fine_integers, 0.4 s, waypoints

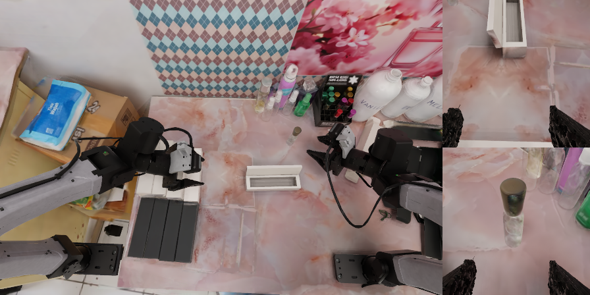R 329 -263 83, 54 67 -51, 78 -62 0, 56. L 230 74 122, 2 -80 -60, -100 -3 1, 66. Camera 63 2 728, 36 2 -93, 3 -100 -1
32878,-26274,8252,-21685,-10402,-12400,5584,23014,7379,12224,17032,-16340,8327,6553

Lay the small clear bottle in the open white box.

35204,-23142,5943,-21767,-10398,-12328,5604,23010,7377,12221,17032,-16326,8335,6582
